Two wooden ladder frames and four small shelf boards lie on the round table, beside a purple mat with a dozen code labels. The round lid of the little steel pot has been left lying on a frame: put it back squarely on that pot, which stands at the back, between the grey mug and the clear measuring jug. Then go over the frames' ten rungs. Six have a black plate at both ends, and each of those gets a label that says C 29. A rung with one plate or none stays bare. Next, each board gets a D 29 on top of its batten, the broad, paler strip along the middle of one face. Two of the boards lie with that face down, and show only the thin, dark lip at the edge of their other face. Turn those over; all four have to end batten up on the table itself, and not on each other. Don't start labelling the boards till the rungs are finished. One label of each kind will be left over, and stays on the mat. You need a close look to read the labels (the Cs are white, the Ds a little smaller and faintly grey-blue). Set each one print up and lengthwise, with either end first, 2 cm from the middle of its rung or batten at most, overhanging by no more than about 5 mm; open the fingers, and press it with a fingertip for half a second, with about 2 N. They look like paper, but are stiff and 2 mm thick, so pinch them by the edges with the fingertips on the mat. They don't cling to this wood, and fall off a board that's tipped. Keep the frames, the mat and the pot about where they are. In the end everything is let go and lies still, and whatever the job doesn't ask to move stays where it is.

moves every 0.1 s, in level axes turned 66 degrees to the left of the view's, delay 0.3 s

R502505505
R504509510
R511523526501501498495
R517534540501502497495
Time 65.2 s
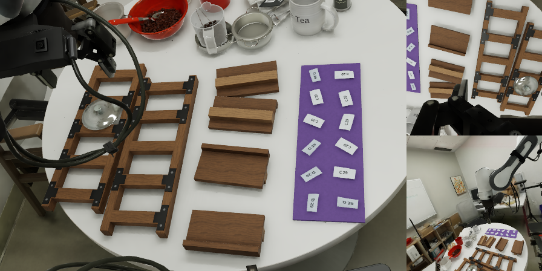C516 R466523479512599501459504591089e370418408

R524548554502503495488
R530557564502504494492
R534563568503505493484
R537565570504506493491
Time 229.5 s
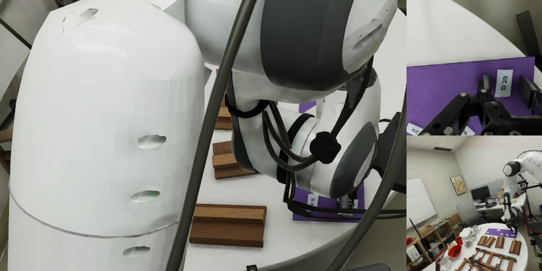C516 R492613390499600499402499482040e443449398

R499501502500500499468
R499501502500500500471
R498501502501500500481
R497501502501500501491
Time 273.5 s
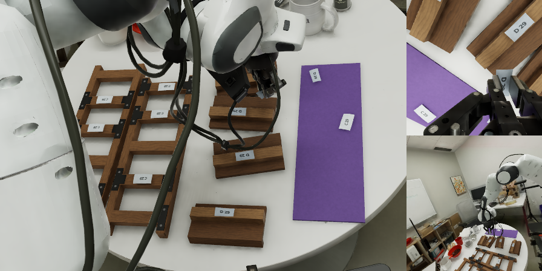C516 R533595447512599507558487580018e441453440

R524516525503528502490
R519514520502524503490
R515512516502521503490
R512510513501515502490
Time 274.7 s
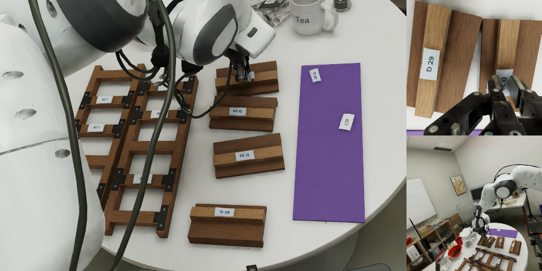C516 R546604463517598508589481541018e444469450

R503501507499502502490
R502500506499502502490
R502500506499502502490
R502500506499502502490
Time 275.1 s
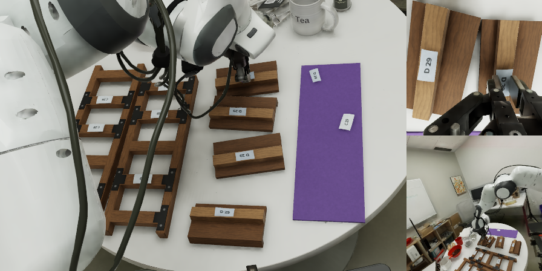C516 R546604463517598508589481541018e444470451

R502500506
R502501504
R501501502
hold
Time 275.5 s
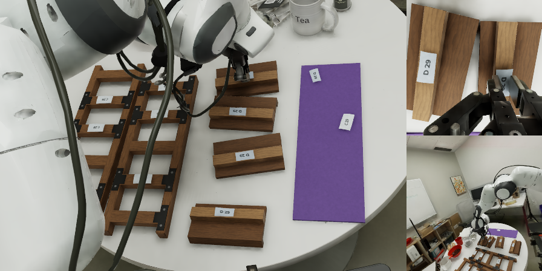C516 R547604464516598508590482540018e444470451

R500501498
R500500498
hold
hold
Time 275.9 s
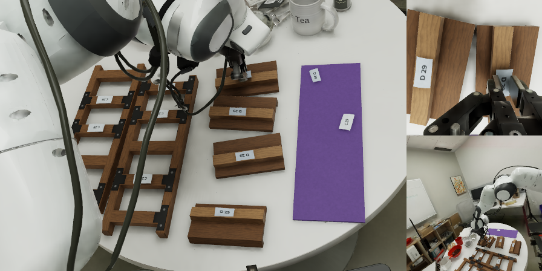C516 R547604465516598507590483539018e444471453

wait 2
R501501499
R502503498
R502504498
R502504499
R502504499
R501503500
R501502500501500500515
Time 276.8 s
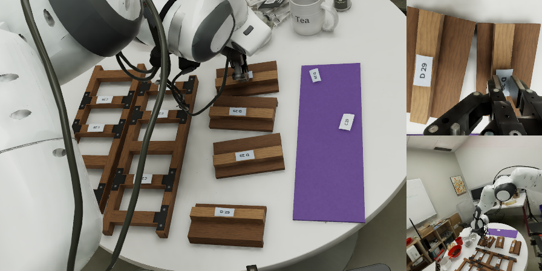C516 R547605464516599507590483539018e444472453

R501502500501500500515
R501501501501500500516
R500500502501500500506
R499498503
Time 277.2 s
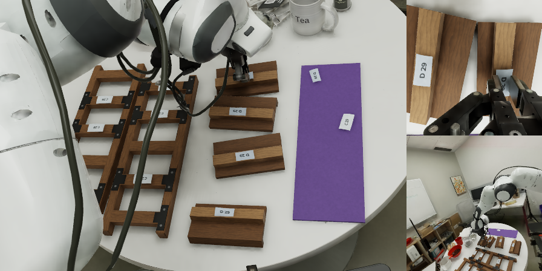C516 R547605464516599506590483539026e444472452

R499495503
R504494504
R509493505
R512494505
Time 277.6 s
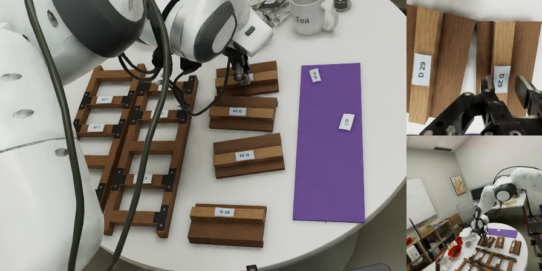C516 R548605464516598507590483539033e444472452

R513496504
R510500501
R506503499
R503504498
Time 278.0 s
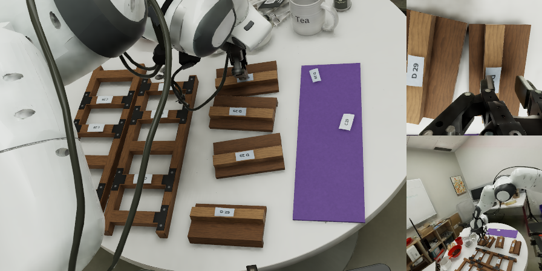C516 R550603466516598508590482539033e445473452

R501503498
R501501498
R501500498
R500499498
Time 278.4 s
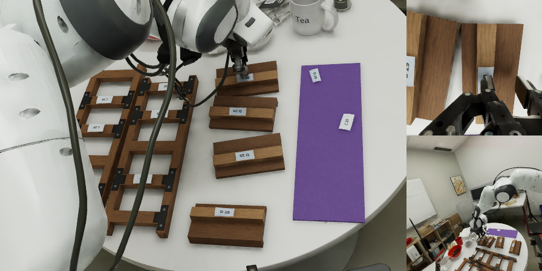C516 R552604466516598509590482539033e446474451

R500499498
R500499498
hold
hold
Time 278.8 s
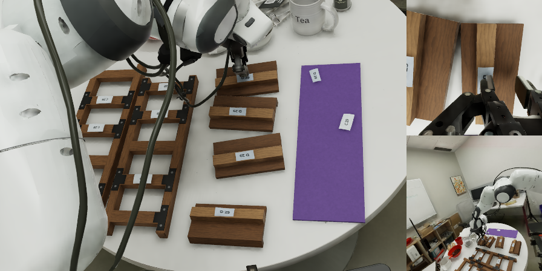C516 R552604466516598508590482539033e446474452

hold
hold
hold
R499502500
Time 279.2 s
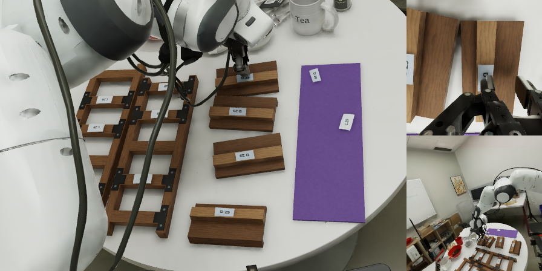C516 R552604466516598508590483539033e446474452

R499503500
R499504500
R500504499
R500504500
R501504500
R501505500
R502505501
R502504501
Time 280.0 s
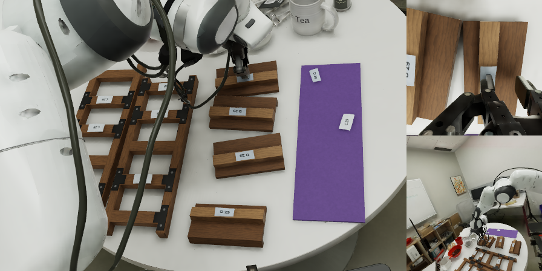C516 R551605465515599507590483539033e446475452

R502504501
R502504501
R502504501
R502502501
R502501501
R502501501
R502501501
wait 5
R500496501
R499492501
R499485501
R498479500
R498473500500500500506
R496468500500500500506
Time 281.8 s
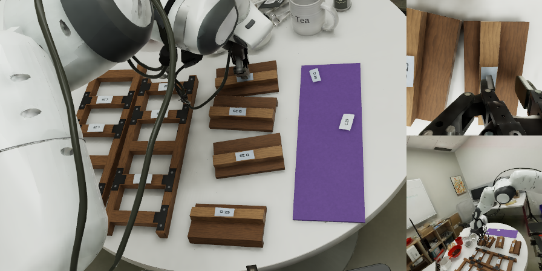C516 R552605466515599507590483539033e446475452

R488451499499500503531
R480437498498500506526
R464427497497500510540
R451423496497500513540
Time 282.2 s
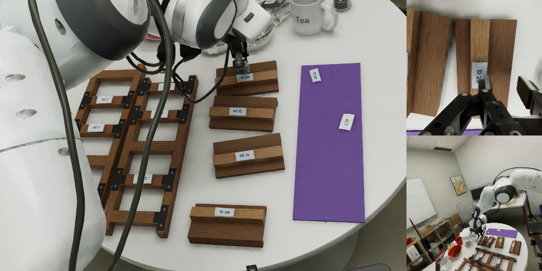C516 R555600466518598507590481539039e444472452

R444435495497500514531
R441449494497500514522
R448467493497501512513
R456480492498501509500
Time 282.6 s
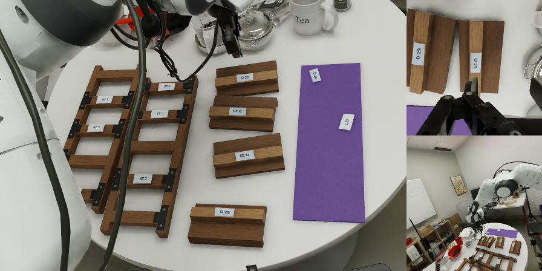C516 R550582467511599503591489540075e439463453

R467489492499500507500
R474492492499500505500
R478492493500500504500
R481491494500500503500
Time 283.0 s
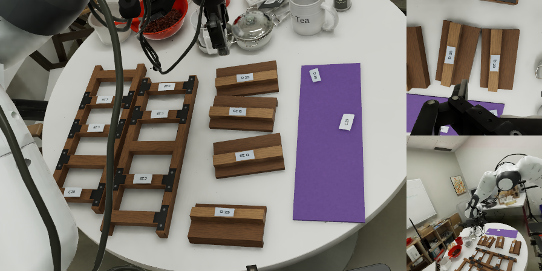C516 R542575467503600501592497540088e434456453

R481490495500500503500
R482490495500500503500
R483490496
R487492497
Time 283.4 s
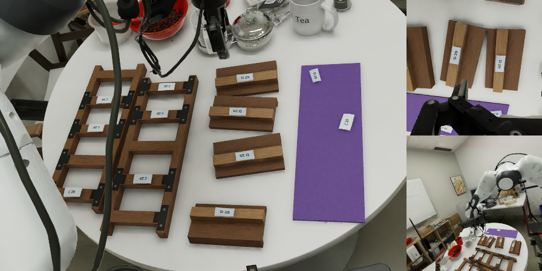C516 R541575466502600500592498540088e434455453

R492495498
R496499498
hold
R502503500
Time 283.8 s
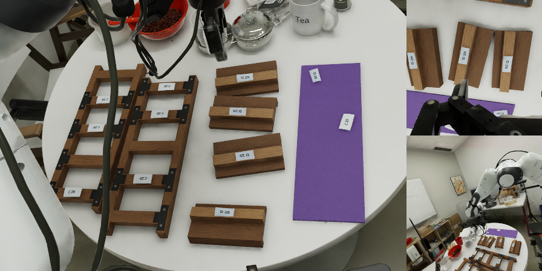C516 R537573466500600500592500540088e432452452

R504503501
R504502501
R505502501
R505502501
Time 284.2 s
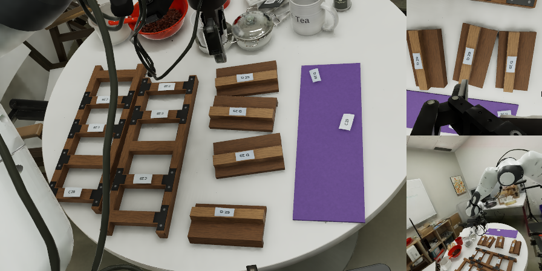C516 R535572465499600500592500540088e431451451

R505502501
R505502501
R505502501
R505502501
R504502501
R503502500
R502501500
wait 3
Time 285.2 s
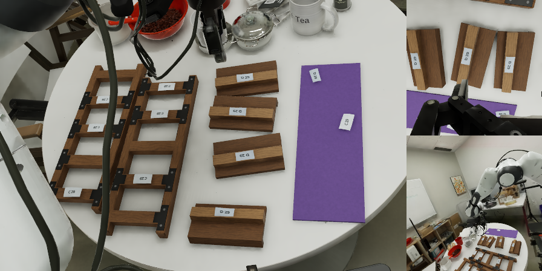C516 R536573466500600500592500540088e431451452

hold
hold
hold
hold
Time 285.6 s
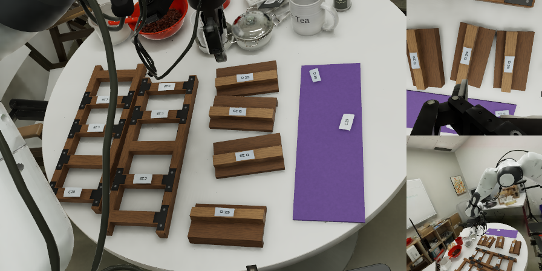C516 R536573465500600500592500540088e432452452

done
